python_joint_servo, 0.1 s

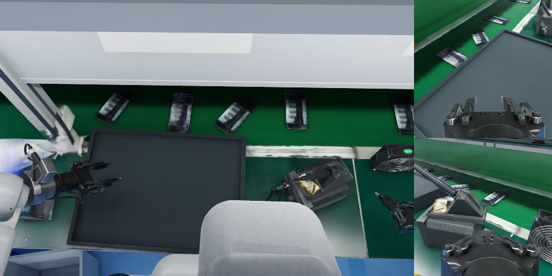R joints -120 54 103 116 42 -22 -70, 288 -416 140, 73 52 -45, 58 -81 1, 0. L joints 149 -26 -121 -121 -55 26 59, 334 312 148, 43 -60 -67, -82 -57 -2, 45. Camera -10 25 1110, 43 3 -90, 3 -100 -2
right.servo_j([-2.088, 0.943, 1.791, 2.025, 0.736, -0.388, -1.216])
right.gripper.move(0.000)
left.servo_j([2.608, -0.445, -2.108, -2.111, -0.964, 0.453, 1.023])
left.gripper.move(0.045)

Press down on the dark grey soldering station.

right.servo_j([-2.146, 0.876, 1.822, 2.018, 0.743, -0.384, -1.237])
left.servo_j([2.615, -0.293, -2.147, -2.090, -0.928, 0.476, 1.080])
